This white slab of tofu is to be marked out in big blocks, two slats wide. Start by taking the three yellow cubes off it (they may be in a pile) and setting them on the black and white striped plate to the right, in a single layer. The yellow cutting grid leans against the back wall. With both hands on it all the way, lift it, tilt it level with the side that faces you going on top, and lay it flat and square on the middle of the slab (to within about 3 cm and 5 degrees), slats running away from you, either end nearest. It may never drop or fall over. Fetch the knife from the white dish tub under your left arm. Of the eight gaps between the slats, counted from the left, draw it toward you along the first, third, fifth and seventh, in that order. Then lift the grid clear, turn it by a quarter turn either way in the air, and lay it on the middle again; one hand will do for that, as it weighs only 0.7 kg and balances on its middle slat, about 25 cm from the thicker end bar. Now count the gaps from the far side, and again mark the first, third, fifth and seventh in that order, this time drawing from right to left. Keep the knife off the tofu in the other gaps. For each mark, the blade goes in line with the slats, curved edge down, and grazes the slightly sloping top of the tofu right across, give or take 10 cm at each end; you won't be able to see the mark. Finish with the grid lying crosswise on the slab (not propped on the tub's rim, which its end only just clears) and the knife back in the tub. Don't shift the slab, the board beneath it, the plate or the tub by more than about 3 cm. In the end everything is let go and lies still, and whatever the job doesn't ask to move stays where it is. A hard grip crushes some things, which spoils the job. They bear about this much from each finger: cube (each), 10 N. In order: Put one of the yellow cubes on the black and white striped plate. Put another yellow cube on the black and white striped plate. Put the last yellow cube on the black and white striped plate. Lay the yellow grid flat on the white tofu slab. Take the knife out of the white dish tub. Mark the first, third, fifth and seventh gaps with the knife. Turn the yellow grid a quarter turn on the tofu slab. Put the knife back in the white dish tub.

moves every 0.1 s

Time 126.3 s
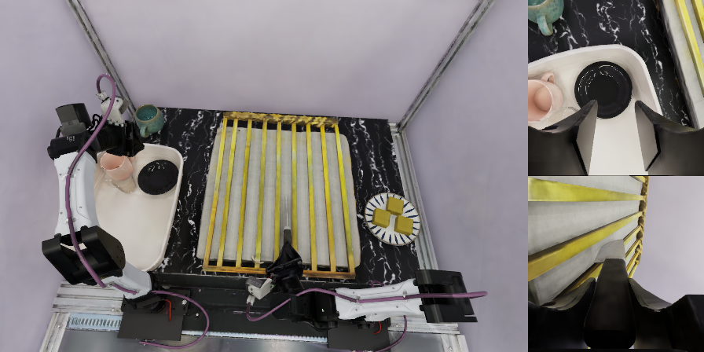C560 R517711313462530588497405531033 L405681383530563572594492468043

R504502476497504502490
R502502477496503503490
R501501478496503504490
R500501479496502505490
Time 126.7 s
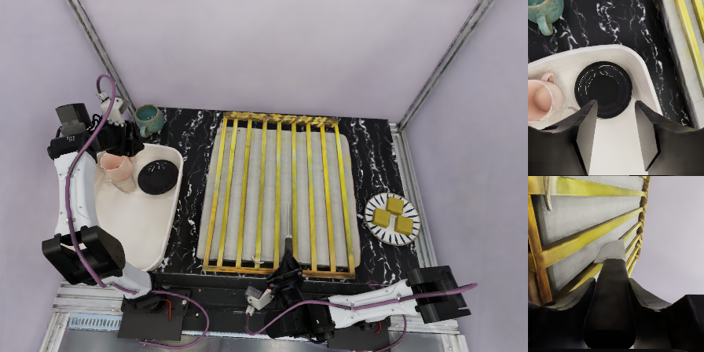C560 R517711306464530588495405531033 L405681383530563572594492468043

R499500479496502505490
R498500479495501506490
R497499479495501506490
R497498479495501507490
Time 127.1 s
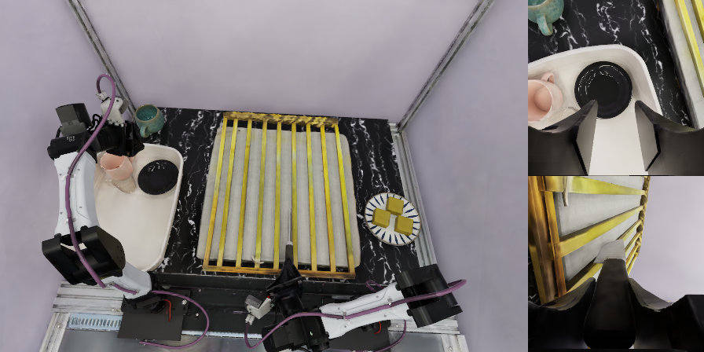C560 R517712301465530589494405530033 L405681383530563572594492468043

R496498479495501507490
R496497478494501507490
R496497478494501508490
R495496478494501508490
